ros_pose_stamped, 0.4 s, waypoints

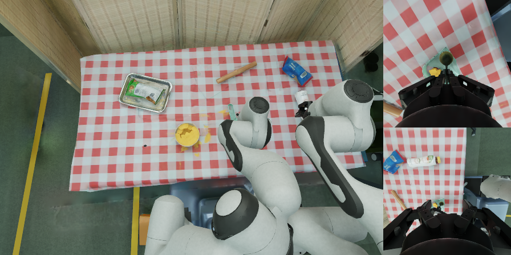R 334 -255 305, 1 0 -100, -100 1 -1, 85. L 404 -91 62, 0 0 -100, -87 50 0, 6. Camera 102 161 1175, 29 -2 -96, -7 -100 0
right_pose: {position: {x: 0.3344, y: -0.2555, z: 0.3049}, orientation: {x: -0.704, y: 0.710, z: -0.003, w: 0.006}}
right_gripper: {position: 0.0849}
left_pose: {position: {x: 0.4035, y: -0.0908, z: 0.0625}, orientation: {x: -0.501, y: 0.865, z: 0.000, w: 0.002}}
left_gripper: {position: 0.0057}

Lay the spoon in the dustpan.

left_pose: {position: {x: 0.4042, y: -0.0892, z: 0.0566}, orientation: {x: -0.502, y: 0.865, z: 0.000, w: 0.003}}
left_gripper: {position: 0.0003}
